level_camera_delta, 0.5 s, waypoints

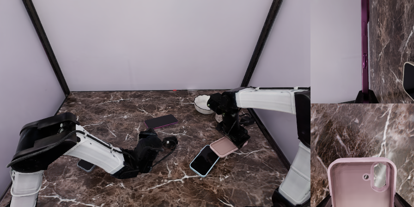R 328 595 456, 34 94 3, 42 -13 -90, 75. L -25 550 477, 10 18 98, -2 98 -18, 8. Camera 666, -1 64 76, 100 1 0

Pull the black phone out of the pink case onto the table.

R559502487512492504481 L458515562481523486492
